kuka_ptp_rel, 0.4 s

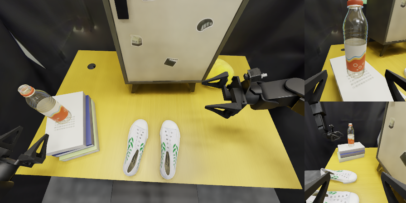R joints -31 56 55 -92 -39 52 -20, 449 -152 294, 8 99 -8, 100 -8 0, 88. L joints 9 -79 -88 99 74 16 71, 349 423 204, 96 -26 -6, -26 -97 0, 99. Torso joints 12. Base. Camera 217 25 651, 50 -1 -87, 0 -100 1

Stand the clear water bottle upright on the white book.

R: GRIP(89.2)
L: PTP_REL {A1 0.00, A2 -0.28, A3 -0.15, A4 0.35, A5 0.10, A6 0.08, A7 0.03}
L: GRIP(99.7)
